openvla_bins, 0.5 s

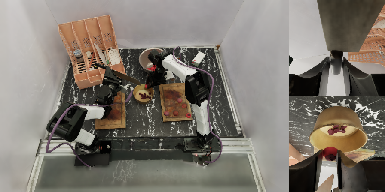R 31 -67 1029, -17 51 84, 29 84 -45, 26. L -200 -144 929, 12 -89 44, -30 39 87, 22. Camera 971, -1 -48 -88

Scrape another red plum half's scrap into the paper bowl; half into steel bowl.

119 129 128 126 127 132 67 128 128 128 128 128 128 0
